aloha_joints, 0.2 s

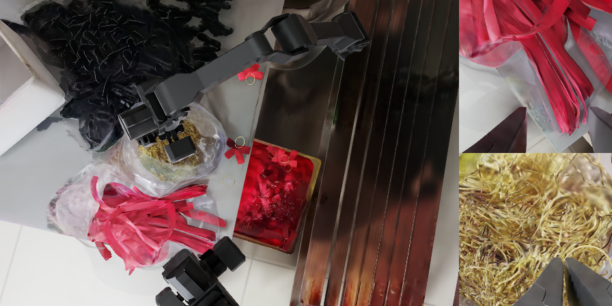R joints -16 129 115 -63 1 2, 373 -60 86, 17 13 -98, 63 -78 0, 1. L joints 28 72 67 -62 0 0, 228 216 189, 32 -24 -92, -59 -81 1, 31. Camera 182 84 1322, 2 -10 -99, -97 -23 0
[0.496, 1.257, 1.166, -1.077, 0.008, 0.006, 0.36, -0.286, 2.257, 2.007, -1.103, 0.011, 0.032, 0.01]

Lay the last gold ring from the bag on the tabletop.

[0.496, 1.257, 1.166, -1.077, 0.008, 0.006, 0.36, -0.284, 2.232, 2.013, -1.124, 0.010, 0.033, 0.00]
